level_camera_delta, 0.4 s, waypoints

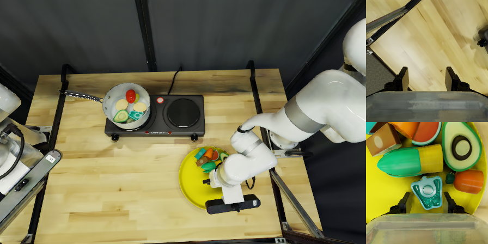R 153 865 121, 0 100 0, 99 0 13, 55. L -395 600 111, 0 100 0, 57 0 82, 59. Camera 886, 1 91 40, 100 -1 0

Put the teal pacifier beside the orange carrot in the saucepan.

R501504501500499499445 L500500500500500500501
